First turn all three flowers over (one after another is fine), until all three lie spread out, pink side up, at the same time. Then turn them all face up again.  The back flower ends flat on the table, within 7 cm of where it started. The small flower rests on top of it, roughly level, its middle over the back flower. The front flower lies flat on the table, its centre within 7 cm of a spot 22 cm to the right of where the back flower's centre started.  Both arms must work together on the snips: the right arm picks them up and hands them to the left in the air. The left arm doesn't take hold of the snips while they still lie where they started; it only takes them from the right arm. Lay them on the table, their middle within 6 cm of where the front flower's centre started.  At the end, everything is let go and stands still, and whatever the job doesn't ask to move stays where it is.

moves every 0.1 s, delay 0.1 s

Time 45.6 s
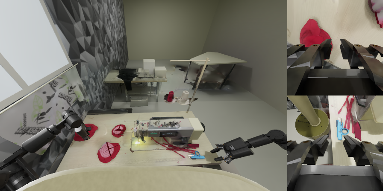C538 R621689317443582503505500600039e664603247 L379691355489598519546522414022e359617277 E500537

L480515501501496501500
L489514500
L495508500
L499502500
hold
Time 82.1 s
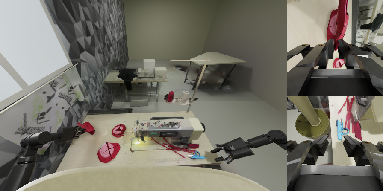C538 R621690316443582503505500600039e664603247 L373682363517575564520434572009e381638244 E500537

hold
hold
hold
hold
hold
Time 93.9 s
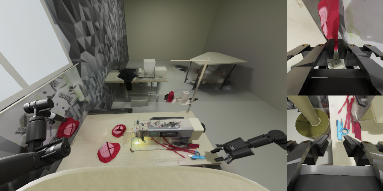C538 R621690316443582503505500600039e664603247 L328668380479586546409466522009e386619286 E500537

L508522499501498502500
L517514499502500504500
L523506499502501505500
L526505499502502505500
L526504499502502506500
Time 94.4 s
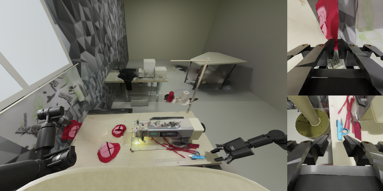C538 R621690316443582503505500600039e664603247 L336676379473583549411460520009e394625280 E500537

L525505498501501506500
L525505499502502506500
L525505500502502505500
L525507498502502505500
L525507499502503505500
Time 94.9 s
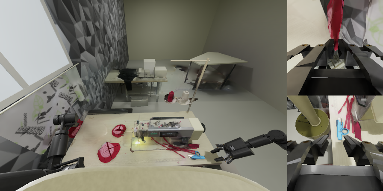C538 R621690316443582503505500600039e664603247 L349679379466578553416450521009e407631272 E500537

L525510498502503505500e511509480
L523511499502503505500e508509480
L523512498502504505500
L523512499502504505500
L523513498502503505500
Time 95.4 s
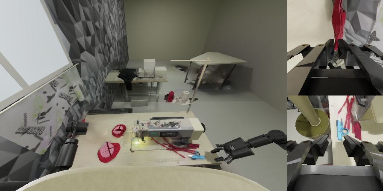C538 R621690316443582503505500600039e664603247 L361683379462572558423441523009e414634262 E500537

L522512499502503505500
L522512499502504505500
L519511499501504504500
L516510499501503503500
L508504500
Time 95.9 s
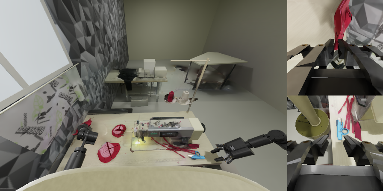C538 R621690316443582503505500600039e664603247 L372690379460567563429434525009e420636255 E500537

L503501499
hold
hold
hold
hold
L504503497500502502500
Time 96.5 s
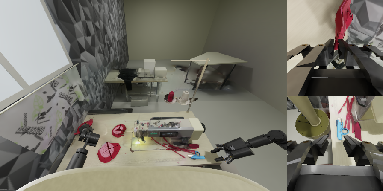C538 R621690316443582503505500600039e664603247 L374691379460566564430433525009e421636253 E500537

L509506494499503503500
L513509490499504503500
L515510489499505504500
L514511488499505505500
L514510490499505504500
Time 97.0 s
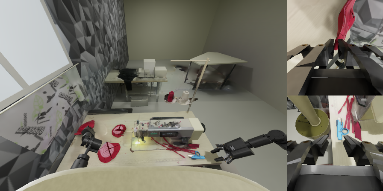C538 R621690316443582503505500600039e664603247 L379694375461564566436429531009e422637248 E500537

L514511490499505503500
L512510491500504503500
L511510490500503504500
L512510491500503504500
L511509492499503503500
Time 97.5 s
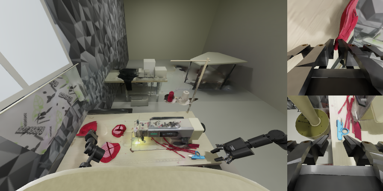C538 R621690316443582503505500600039e664603247 L386699370461562568444425536009e424638241 E500537

L510508493499502502500
L505505496
L501502499
hold
hold
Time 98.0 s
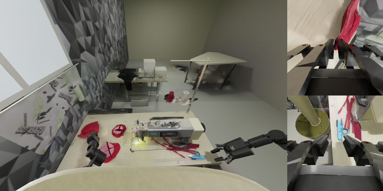C538 R621690316443582503505500600039e664603247 L389702367462562569446425538009e426637238 E500537

hold
L500500500500500500514
L500500500500500500509
L500500500500500500506
hold
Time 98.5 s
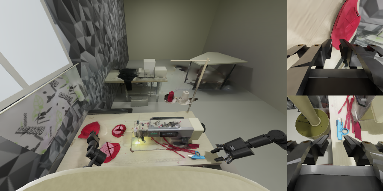C538 R621690316443582503505500600039e664603247 L389702367462562569446425538019e426637238 E500537

hold
hold
L503495495
L505490490
L506481487498503499500
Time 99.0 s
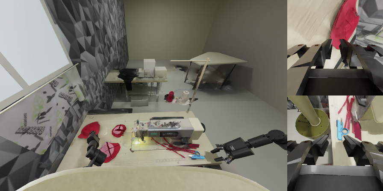C538 R621690316443582503505500600039e664603247 L390701366462562569446425538019e425638237 E500537

L507472487496505498500
L508470490494510497500
L508468495492515497500e456512504
L508479498491516499500e444512512
L508491499491517503500
